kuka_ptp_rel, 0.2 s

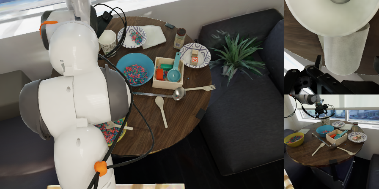R joints 2 31 10 -91 1 140 -54, 747 157 86, 26 15 -96, -87 47 -16, 88. Camera 51 -113 861, 45 1 -89, 1 -100 0

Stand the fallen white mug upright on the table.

PTP_REL {A1 0.52, A2 2.20, A3 -0.28, A4 0.94, A5 -0.85, A6 1.37, A7 1.19}
GRIP(88.2)
